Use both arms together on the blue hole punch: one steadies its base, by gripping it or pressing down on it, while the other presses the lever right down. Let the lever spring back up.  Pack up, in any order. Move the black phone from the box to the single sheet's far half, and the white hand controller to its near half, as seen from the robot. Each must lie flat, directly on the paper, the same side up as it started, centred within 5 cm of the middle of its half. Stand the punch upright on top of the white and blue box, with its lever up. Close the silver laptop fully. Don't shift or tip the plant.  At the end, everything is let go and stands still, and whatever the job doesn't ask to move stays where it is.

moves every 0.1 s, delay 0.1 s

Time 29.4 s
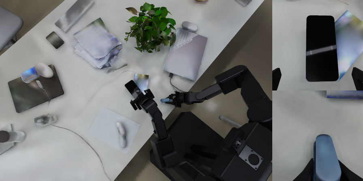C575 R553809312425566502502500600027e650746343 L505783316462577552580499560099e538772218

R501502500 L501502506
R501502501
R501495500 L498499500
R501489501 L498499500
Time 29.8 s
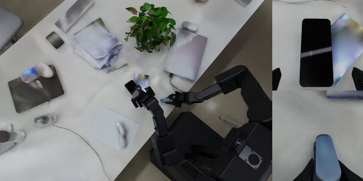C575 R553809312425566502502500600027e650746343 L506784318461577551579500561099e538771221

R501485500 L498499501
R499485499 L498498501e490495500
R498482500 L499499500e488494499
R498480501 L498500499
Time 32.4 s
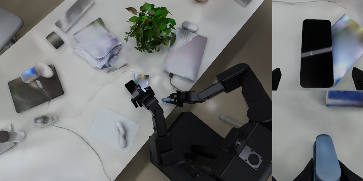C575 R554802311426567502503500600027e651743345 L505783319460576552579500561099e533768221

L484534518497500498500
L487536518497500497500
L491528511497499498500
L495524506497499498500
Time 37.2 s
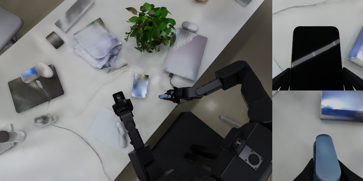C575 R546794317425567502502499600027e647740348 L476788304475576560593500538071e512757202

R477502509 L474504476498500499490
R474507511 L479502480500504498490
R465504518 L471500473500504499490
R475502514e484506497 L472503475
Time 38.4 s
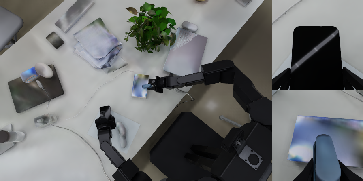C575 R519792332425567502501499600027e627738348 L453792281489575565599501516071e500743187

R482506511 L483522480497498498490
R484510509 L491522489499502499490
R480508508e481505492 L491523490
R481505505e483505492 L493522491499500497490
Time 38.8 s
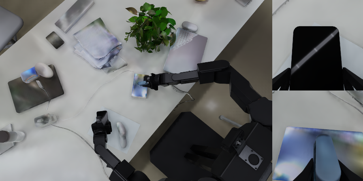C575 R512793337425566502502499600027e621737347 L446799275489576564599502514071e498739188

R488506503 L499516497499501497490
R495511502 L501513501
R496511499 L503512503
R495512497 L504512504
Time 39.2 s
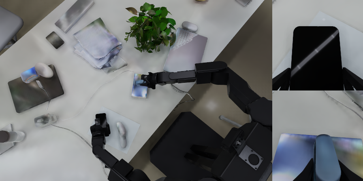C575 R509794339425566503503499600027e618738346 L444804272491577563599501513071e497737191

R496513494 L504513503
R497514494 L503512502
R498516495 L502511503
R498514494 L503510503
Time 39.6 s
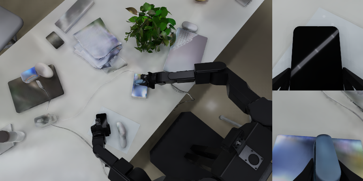C575 R508795340424565503503499600027e617738345 L444807272491577563599501513071e496737193

R498512493 L504507503
R499511492 L504505503
R499511492 L504504502
R499510492 L504504503
R499510492 L504504503
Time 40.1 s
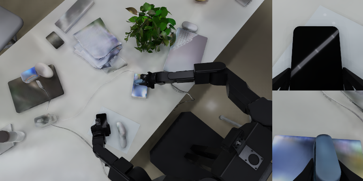C575 R507796341425565503504499600027e617739345 L444808272491577563599501513071e496737194

R500509492 L503504502
R501507496 L502502501
R501503499 L501502500
hold
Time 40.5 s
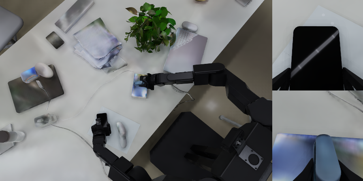C575 R507798339425566502503500600027e616739344 L445809273492577563599500513071e497738195

hold
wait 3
R500501500500500500529 L501501500500500500519
R500501500500500500529 L501501500500500500519
R501501500500500500521 L501501500500500500515
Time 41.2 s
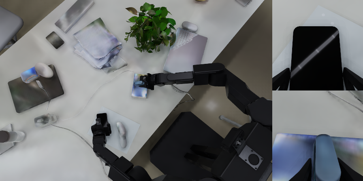C575 R507798339425566502503500600043e616739344 L445809273492577563599500513080e497738195

hold
hold
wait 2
R509495500 L500489495
R517491499 L500478491
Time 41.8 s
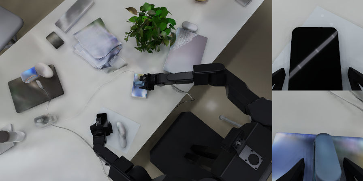C575 R507799338425566503503500600054e617740344 L446809274492577563599499513088e497738194

R528486499 L500471482
R534483504 L498471471
R529483504 L500478472
R523480501 L501484479
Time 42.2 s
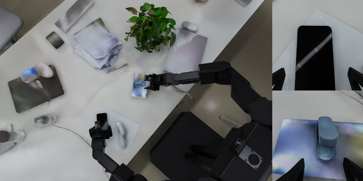C575 R516797337426567502503499600054e624739346 L446800268493577563599499513088e498738185

R520479499 L503488487
R520481501 L502491488
R517484503 L500493487
R513487503 L499495489
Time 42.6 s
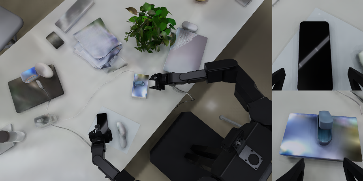C575 R524791337426567502502499600054e633737349 L447795262492577563599500512088e499738177

R510488502 L499497493
R509489503 L500499495
R510490504 L500499495
R510490504 L499499495
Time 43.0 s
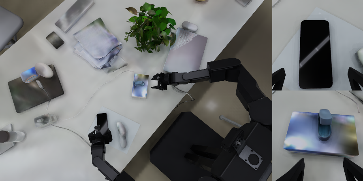C575 R527789337425567502502499600054e636736350 L447794261492577564599500512088e499738175

R510491504 L498500495
R509490503 L498500495
R507492504 L499500495
R505493504 L500500498
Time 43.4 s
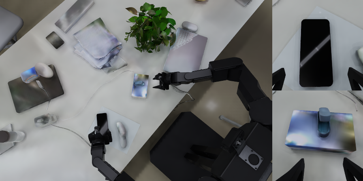C575 R530787337425567502502499600054e639735350 L447794260492577563599500512088e499737175

R504495504
R503495504
R503495505
R503495505
R503496504
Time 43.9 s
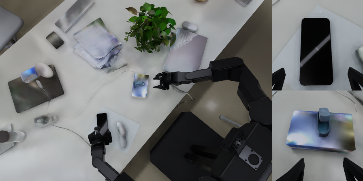C575 R530786337425566502502499600054e640735351 L447794260492577563599500513088e499737174

R501497502
hold
Re502504498
Re502504498
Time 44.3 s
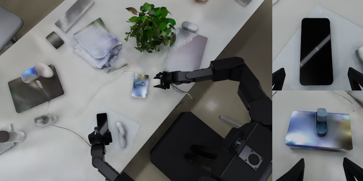C575 R531786338425566502503499600054e640734351 L447794260492577563599500513088e499737174

hold
R499501498
R499501498
hold
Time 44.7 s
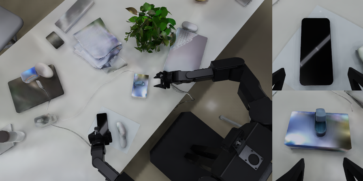C575 R531785338425566503503500600054e641735351 L447794260492577563599500513088e499737174

hold
hold
hold
hold
hold
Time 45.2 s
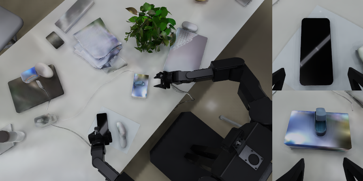C575 R531786338425566503503499600054e641735350 L447794260492577563599500513088e499737174

hold
hold
hold
hold
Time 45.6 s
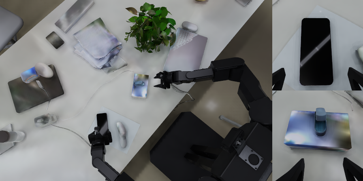C575 R531786338425566503503499600054e641735350 L447794260492577563599500513088e499737174

done
